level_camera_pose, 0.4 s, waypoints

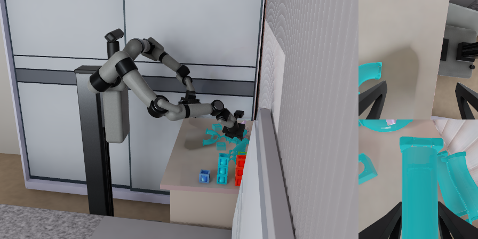R 299 737 1742, 34 80 49, 86 -5 -52, 39. L 50 678 1927, -12 88 -47, -99 -14 -1, 80. Camera 855, 0 34 94, 100 0 0
R575684685534580549586495448039 L512669732488588453401486499080

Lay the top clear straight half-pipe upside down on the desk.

R565678685536556575583517447033 L520671728487561422404471494072
